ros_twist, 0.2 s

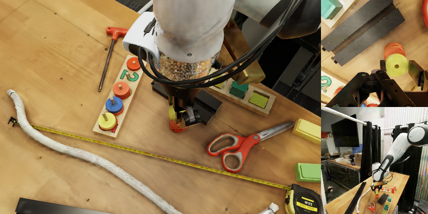R 578 29 75, -1 -1 -100, 44 90 -2, 35. Camera 766 185 555, -31 -34 -89, -74 68 0

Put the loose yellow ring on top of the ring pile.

twist: {linear: {x: 0.004, y: 0.001, z: -0.015}, angular: {x: 0.00, y: 0.00, z: 0.00}}
gripper: {position: 0.000}
